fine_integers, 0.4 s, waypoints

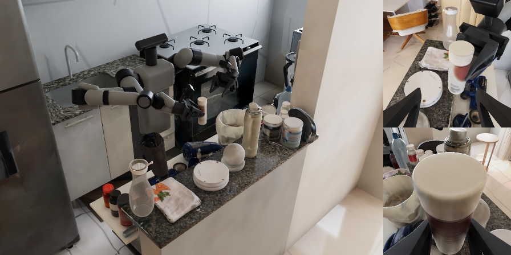R 414 -60 407, 43 83 -34, 89 -46 0, 35. L 419 33 472, 19 -92 -35, -98 -20 -1, 61. Camera 1431 -1022 1284, -62 55 -56, 67 75 0
41373,-5963,40715,-18579,-11320,-13055,3531,41933,3253,47176,16381,-13418,11464,6058

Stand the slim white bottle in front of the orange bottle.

40788,-10638,41594,-18812,-10919,-13266,0,40831,7513,47407,16253,-13414,11405,8968
